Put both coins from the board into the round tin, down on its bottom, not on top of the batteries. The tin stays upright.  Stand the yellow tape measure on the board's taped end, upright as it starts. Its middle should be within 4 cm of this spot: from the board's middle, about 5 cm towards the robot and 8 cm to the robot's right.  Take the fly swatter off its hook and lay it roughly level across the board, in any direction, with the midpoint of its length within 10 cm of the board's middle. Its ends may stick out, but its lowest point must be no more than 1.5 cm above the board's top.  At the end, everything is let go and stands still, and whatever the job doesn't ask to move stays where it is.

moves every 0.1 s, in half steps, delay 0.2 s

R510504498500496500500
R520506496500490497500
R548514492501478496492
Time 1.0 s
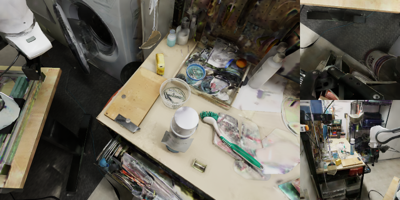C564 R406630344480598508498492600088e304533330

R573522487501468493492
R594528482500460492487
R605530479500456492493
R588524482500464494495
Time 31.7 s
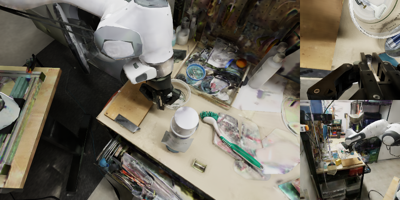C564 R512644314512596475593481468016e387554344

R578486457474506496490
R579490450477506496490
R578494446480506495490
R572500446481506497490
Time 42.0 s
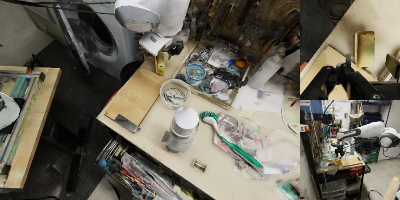C564 R509643368498597526600500507061e392558343

hold
hold
hold
hold
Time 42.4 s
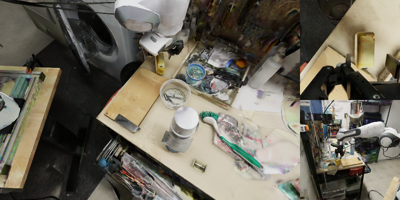C564 R509643369498597526600500507061e392558343

R500506500
R500514503
R499530507
R498542509
R499548510500498500500
R499548510
R502542510
R503538508
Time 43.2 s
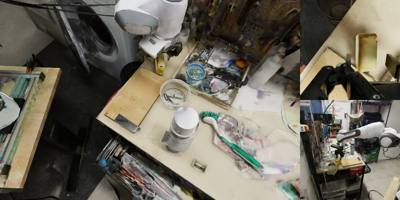C564 R509647370498596526600500508061e392558343

R503534508
R503532508
R503532508
R505530507
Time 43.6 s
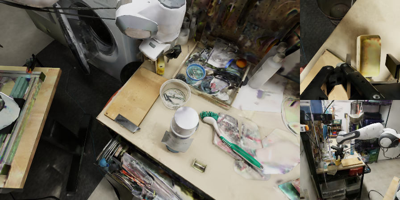C564 R509651371498596526600500508061e393559343

R503526505
R504520504
R504516504499498499460
R504514504499498499460
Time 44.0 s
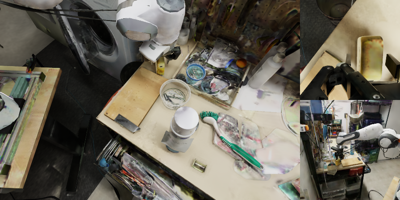C564 R509653371498596526600500508061e393560344

R503514505499498499460
R502514504497498500460
R503512503499498501461
R503510503499500501466
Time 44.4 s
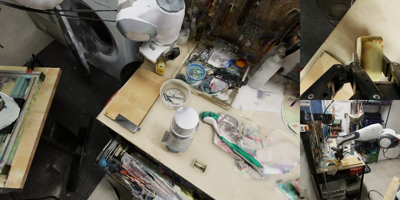C564 R509653371498596526600500508034e393560344

R503510503499500501466
R503510503499500501466
R504510501
R504510501
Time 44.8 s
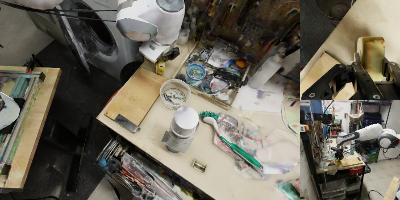C564 R509653371498596526600500509034e393560344

R504510501
R504510501
R504510501
R504510501
R504510501
R504510501
R504510501
R504510501
R504510501
R504510501
R503498500
R503484500
R493464483
R483444468
R468436442
R452428425
R440430417
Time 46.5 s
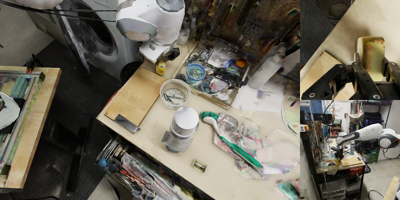C564 R509652370499597526600499509034e392559343

R428438409
R421446405
R423454415
R420462415
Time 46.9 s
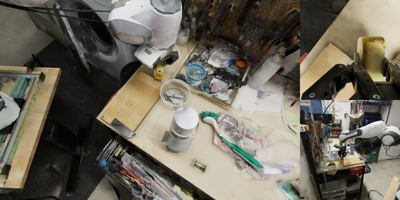C564 R505647358499597525600499508034e388554340

R420466418
R426470423
R429470420
R429470418
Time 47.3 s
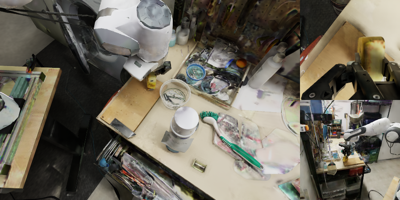C564 R497646346497597526600501508034e383548337

R435470423
R433470419
R433472416
R436472421
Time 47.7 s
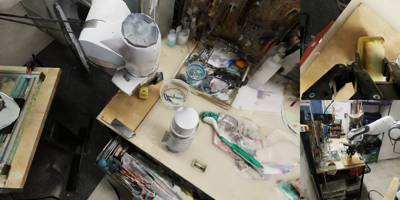C564 R490646335497596527600501508034e378544333

R436474421
R438474426
R441476434
R453476453
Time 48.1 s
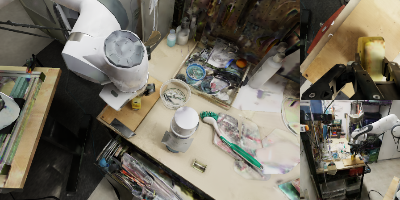C564 R483646324497596527600501508034e374541330

R460480461
R464484468
R467488468
R472486472
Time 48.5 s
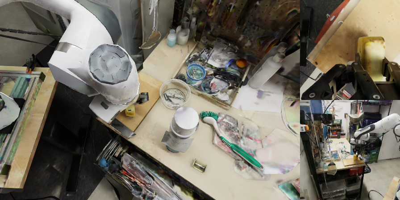C564 R479646319497596527600501508034e372540329

R476488479
R479488484
R481490488
R484494491
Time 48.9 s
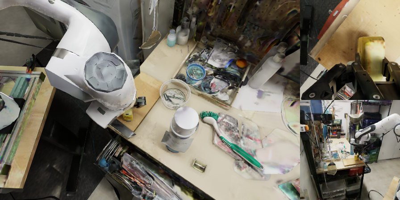C564 R478648316497596527600501508034e371540328

R487496491
R487500491
R487500491
R487498491
R487498491
R487498491
R487498491499500499536
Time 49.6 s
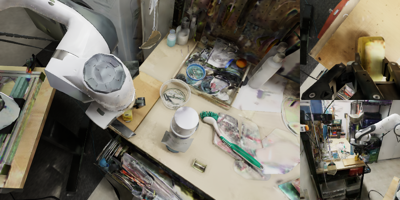C564 R477649316497596527600500508034e371539328

R487498491497500500536
R488498492499500501536
R494494497500498500528
R500490506500498500519
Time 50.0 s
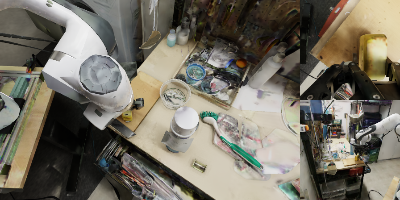C564 R475650314498597526600500508050e370539328

R503490508500498500510
R502492507
R502496504
hold
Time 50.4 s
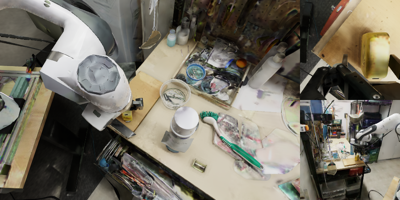C564 R476649315498597526600500509070e369539328

hold
hold
hold
hold
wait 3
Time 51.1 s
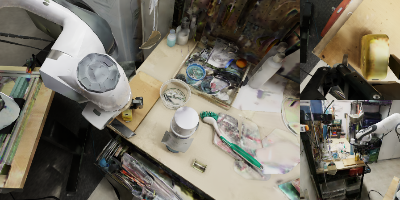C564 R475649315498597526600500510069e369538328

R504500498
R504500498
R504500498
R503502497
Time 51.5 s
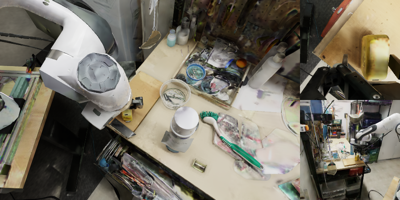C564 R475648315497597526600500509069e369538328

R503504497
R501504499
R503504500
hold
hold
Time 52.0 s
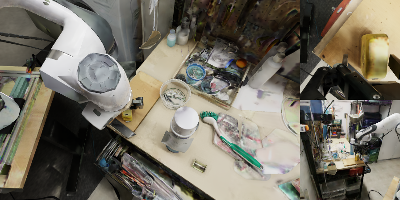C564 R475648315497597526600500509069e369539328

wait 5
R501500501
R503500503
R509502505501500499490
R513502509501500499490
R513504509501502499493
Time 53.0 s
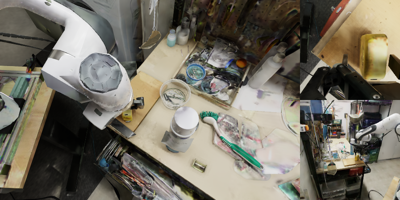C564 R476649315497597526600500509066e370539328

R512504508501502499460
R509502505501502499460
R507502504501502499460
R507500504501502499460
